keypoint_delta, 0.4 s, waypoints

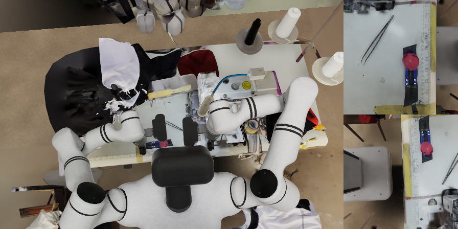R 126 1047 241, 0 100 0, -8 0 100, 19. L -125 1113 238, 1 100 1, 11 0 -99, 36. Camera 1200, -1 95 32, 100 1 0

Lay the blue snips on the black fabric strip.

R500500500501500496500500505 L446475476498500494496500502
